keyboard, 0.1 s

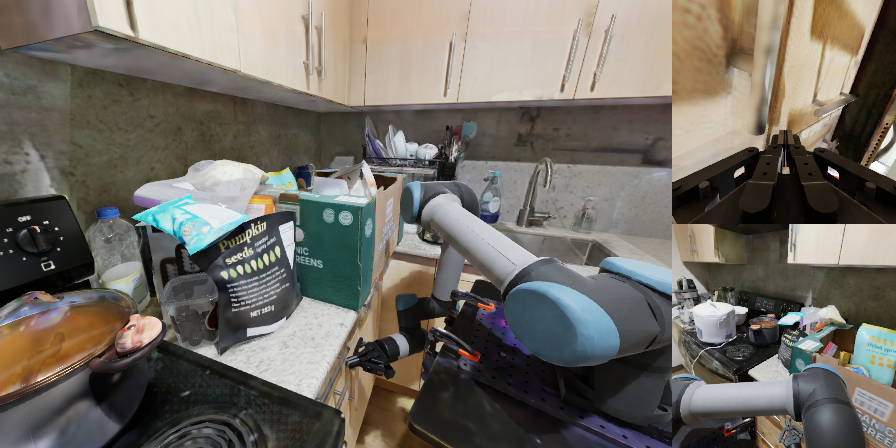R 55 616 611, -85 -15 -51, 49 17 -86, 1. Camera 885, 0 31 95, 100 -1 0

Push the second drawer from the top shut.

> a1 x1
